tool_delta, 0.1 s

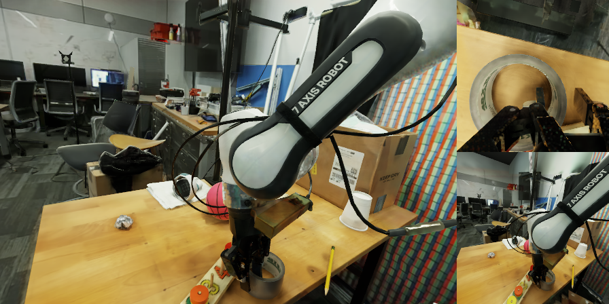R 88 383 361, 19 97 -18, -69 0 -73, 34. Camera 418, 3 30 95, 99 -10 0

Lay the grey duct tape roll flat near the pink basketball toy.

R500500500500500500467
